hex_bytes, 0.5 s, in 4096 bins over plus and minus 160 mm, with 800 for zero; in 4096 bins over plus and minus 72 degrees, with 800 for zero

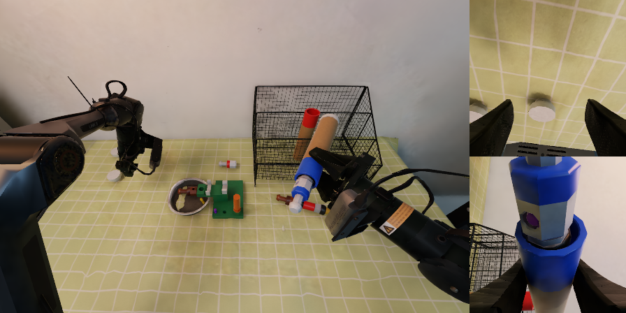R 145 287 252, -58 0 81, 0 -100 0, 40. L -341 469 417, -35 94 3, 12 8 -99, 64. Camera 548, -2 73 69, 100 2 0

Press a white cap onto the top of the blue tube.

8007FC7FF800800800FFF6A07C18CA7F576E8795BE
